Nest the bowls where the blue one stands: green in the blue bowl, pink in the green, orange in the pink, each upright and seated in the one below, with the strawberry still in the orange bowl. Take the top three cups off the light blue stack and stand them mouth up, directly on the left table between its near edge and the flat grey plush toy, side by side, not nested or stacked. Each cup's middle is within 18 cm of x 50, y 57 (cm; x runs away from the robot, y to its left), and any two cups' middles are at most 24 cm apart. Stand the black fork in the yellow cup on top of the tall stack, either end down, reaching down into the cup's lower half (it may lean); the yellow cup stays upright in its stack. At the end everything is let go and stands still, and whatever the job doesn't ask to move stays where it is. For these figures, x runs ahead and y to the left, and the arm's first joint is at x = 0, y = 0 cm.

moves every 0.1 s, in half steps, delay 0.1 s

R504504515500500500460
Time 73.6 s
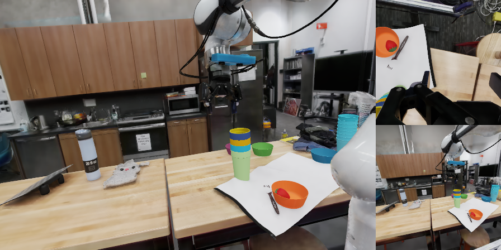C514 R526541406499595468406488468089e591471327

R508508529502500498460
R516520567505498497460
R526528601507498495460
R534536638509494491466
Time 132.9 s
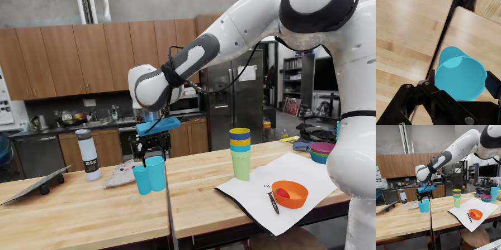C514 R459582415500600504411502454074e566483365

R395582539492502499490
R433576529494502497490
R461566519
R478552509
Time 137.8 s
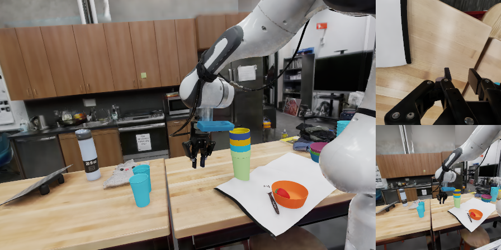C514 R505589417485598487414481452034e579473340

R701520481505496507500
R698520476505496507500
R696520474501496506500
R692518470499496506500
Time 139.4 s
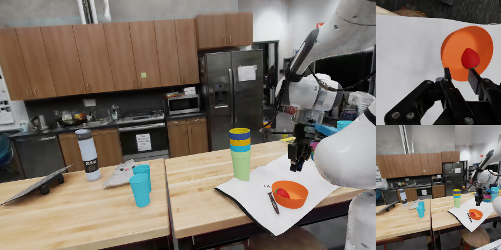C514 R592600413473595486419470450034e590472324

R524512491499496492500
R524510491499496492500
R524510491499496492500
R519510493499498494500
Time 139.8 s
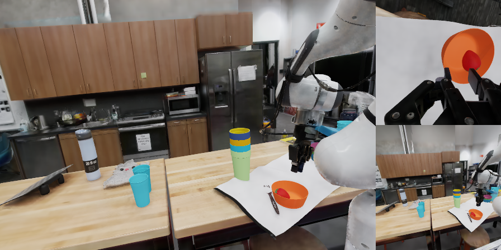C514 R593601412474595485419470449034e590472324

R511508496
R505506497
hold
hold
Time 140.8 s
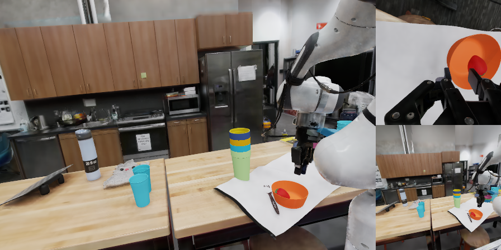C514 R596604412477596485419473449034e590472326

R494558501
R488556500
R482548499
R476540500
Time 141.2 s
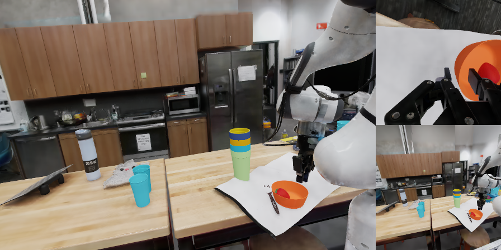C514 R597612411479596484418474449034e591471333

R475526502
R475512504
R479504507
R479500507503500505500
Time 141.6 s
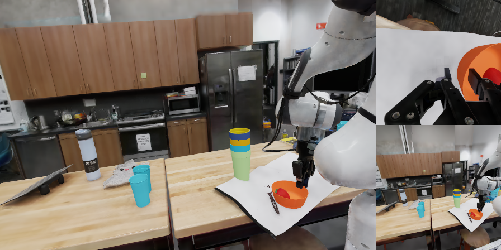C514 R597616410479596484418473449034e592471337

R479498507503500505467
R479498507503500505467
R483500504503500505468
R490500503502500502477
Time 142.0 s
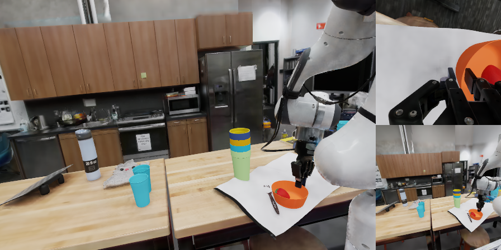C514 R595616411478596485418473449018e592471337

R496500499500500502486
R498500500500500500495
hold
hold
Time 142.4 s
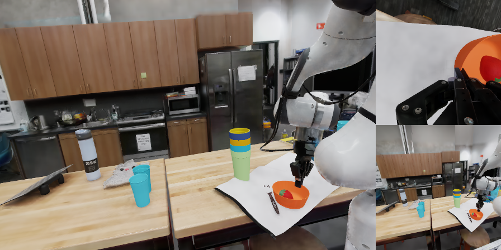C514 R594616411477596485419473449004e592471337

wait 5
R500488500
R500476500
R500446500
R500420500
R500404498
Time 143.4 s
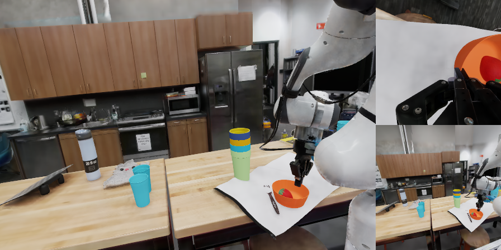C514 R594614412477596486419473448004e592471335

R507400497
R511416492
R516432490497502495497
R520456489495502495497
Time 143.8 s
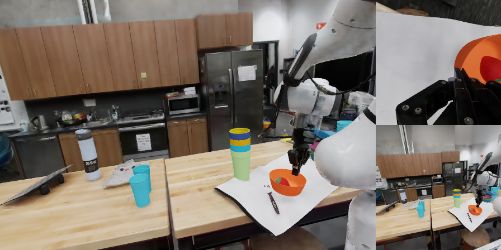C514 R591603413475596487420472447004e590472325

R522470489495502495497
R524480489493502495497
R524484489493502495497
R524484489493502495497
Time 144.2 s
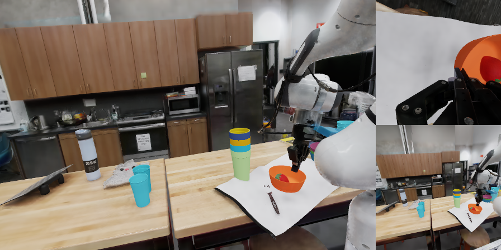C514 R591600413475596488420473447004e590472322

R524484489493502495497
R519486493494502497497
R513488496
R506494499
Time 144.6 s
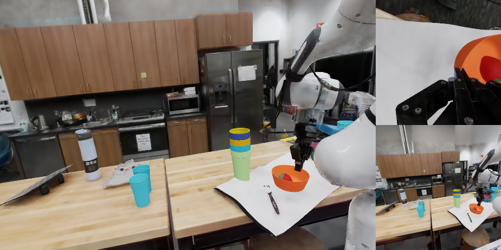C514 R594599411477596486419473448004e589472321

hold
hold
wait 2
R509500509500506500497
R522496517500514500497
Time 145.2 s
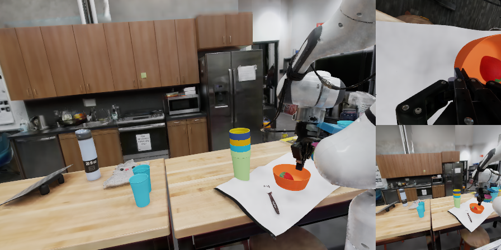C514 R594598411477596485419472449004e589472321

R545492535500532500497
R565490550500546500497
R578490560500560502497
R581494566500570502497
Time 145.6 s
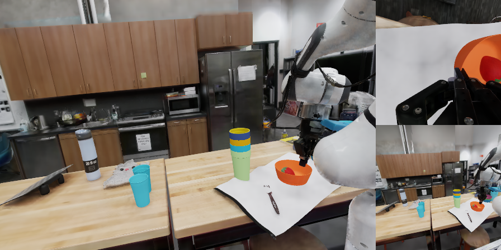C514 R601596415475596490411473463004e589472322

R577496568500576502497
R570500571501580504497
R564500572503582505497
R563500570503582505497
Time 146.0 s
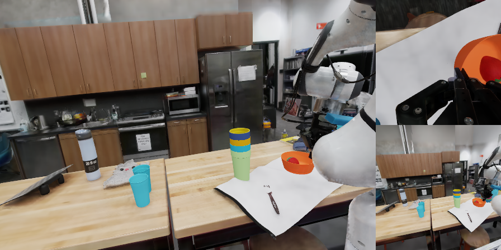C514 R613593422473596499404473498004e590472326

R561500568504582503497
R561500568504582503497
R561500566504584503497
R563502566504584503497
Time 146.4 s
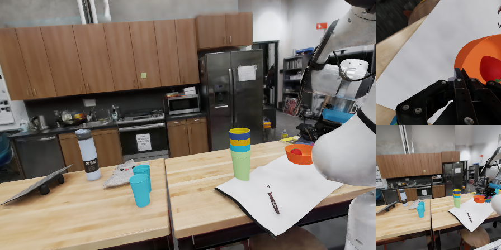C514 R623591430475596510411473537004e591471329

R565502566504584503497
R565504566504582503497
R568506571504582503497
R570508573504582503497
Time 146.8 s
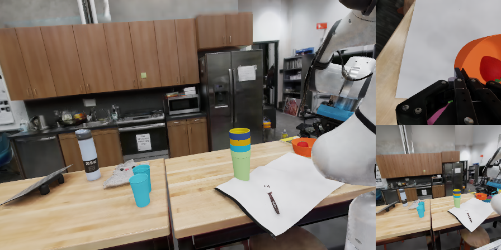C514 R633589437482596520434473570004e592471332

R579510578503582505497
R585514581503582505497
R598524589504570503497
R607532595502558502497
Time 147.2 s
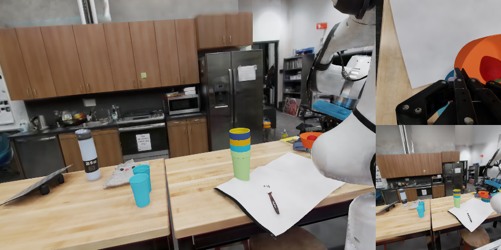C514 R645587445491596527468471590004e595472339

R600548587500538500497
R592560578500520500497
R566574558500510500497
R545582541
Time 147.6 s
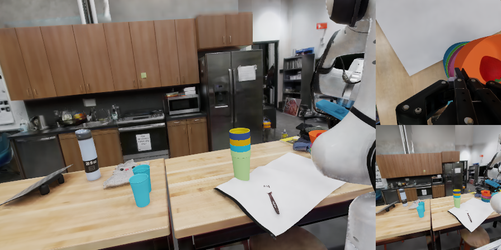C514 R659591455495596529486471595004e601474350

R526574530
R515564522
R509552520
R508544517
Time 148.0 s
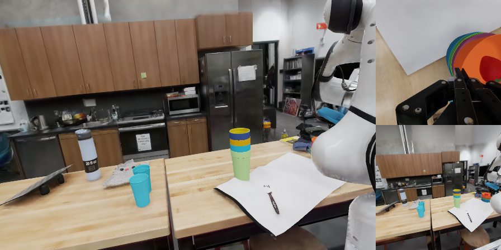C514 R663599457496596527488472595004e606476358

R504534515
R502528514
R502522514
R502520514
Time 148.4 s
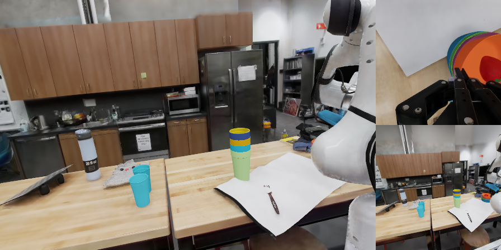C514 R663602457496596527488472595004e607477360

R502520514
R500520514
R501518510
R501512508
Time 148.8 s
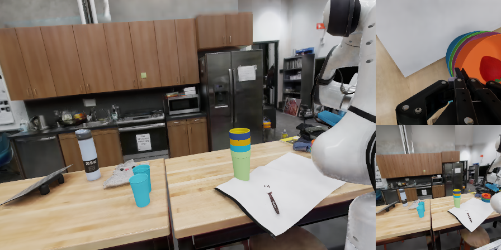C514 R663603458496596529488471595004e607478361

R501506504
hold
hold
hold
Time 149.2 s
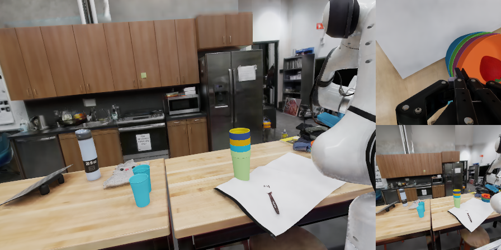C514 R664605459496595529487470595004e608478363

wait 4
R500498500500500500521
R500498500500500500521
R498498500498500500520
R496500499498500500511
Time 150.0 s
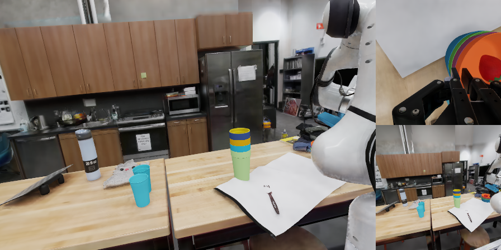C514 R664604459496595530488470595017e608478363

R496500497
R496500497
R496500497
R496500497
R496500497
R497500495
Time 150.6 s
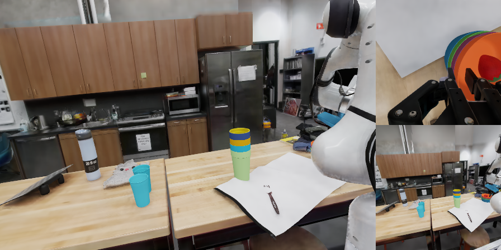C514 R664604459496595530487470595025e608478363

R497500495
R496500497
R497486495
R497470493
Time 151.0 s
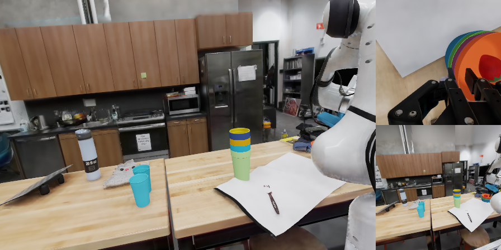C514 R664604459497596529488471595025e608478362

R501434490496492499500
R506398489494484499500
R523370493487466494540
R536358501479450491540
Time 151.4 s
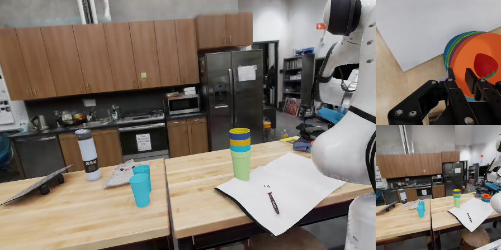C514 R664597459496597526482474595025e607477360

R551364510473440488540
R560378519469432487540
R574402535471434488540
R587422553471436490537
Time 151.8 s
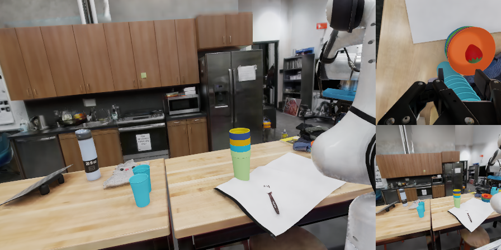C514 R670575458498599512455488588056e606476357

R589454568479452493528
R588480576484466498520
R571506567492480501511
R555518553494486501500
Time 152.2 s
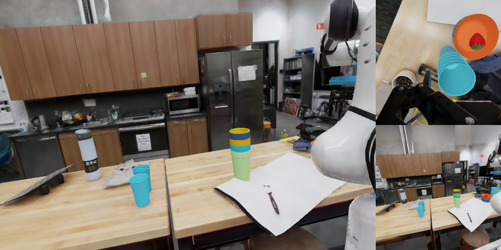C514 R680566465501600502437499578087e611480366

R537518536498490502500
R523510524497490504500
R512502514499492504500
R509496509500492502500
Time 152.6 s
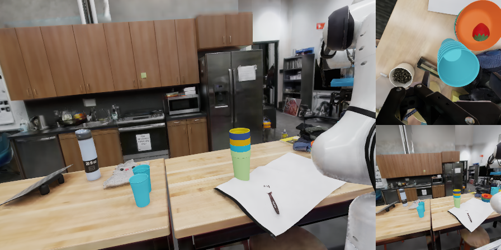C514 R685569469501600500436501576089e615485372

R507496509500492502500
R505498507500492502500
R505502507500494502500
R505504505
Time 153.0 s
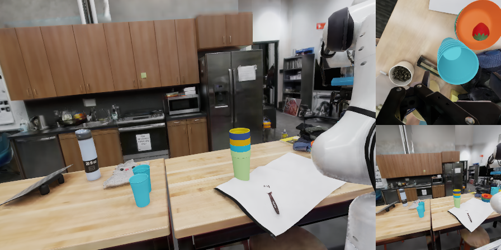C514 R686568470501600499434501575089e616485373

R501504504
hold
hold
R496498501
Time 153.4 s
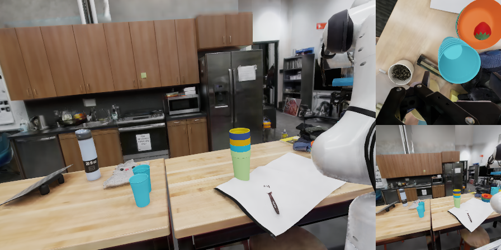C514 R687568470501600499433502574089e616486374

R496498501
R496498501
R496500499
R496500499
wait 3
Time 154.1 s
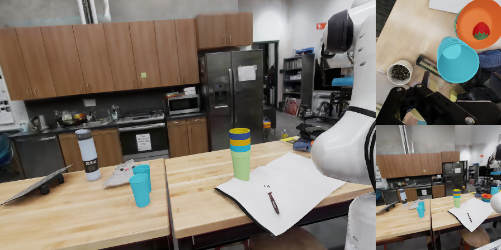C514 R686568471500600499433501574089e617486374

hold
R494514497
R490528497
R488540496
R488548498
R491550505
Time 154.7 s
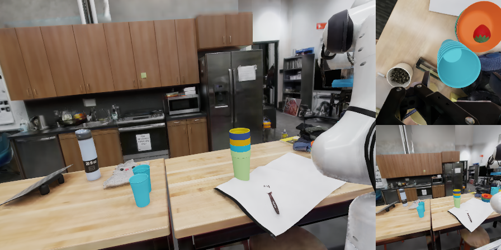C514 R685571470499600498433501574089e617486374

R495550507
R495546509
R497542510
R497530510
